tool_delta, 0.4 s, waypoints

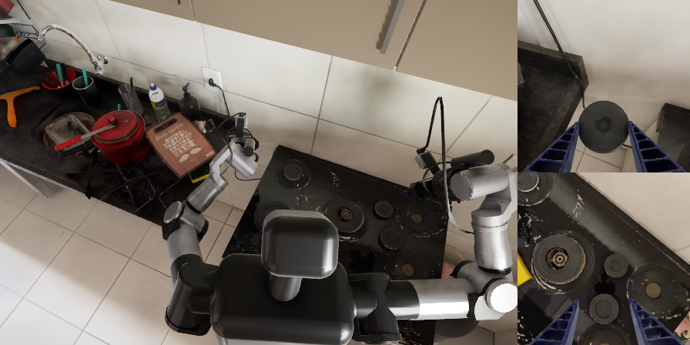R 484 891 504, -16 86 48, 95 0 32, 52. L -68 1001 817, 3 55 83, 100 2 -5, 52. Camera 1162, -1 84 54, 100 1 0

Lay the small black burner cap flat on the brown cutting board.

R500500500500500500499 L498308487548499463488
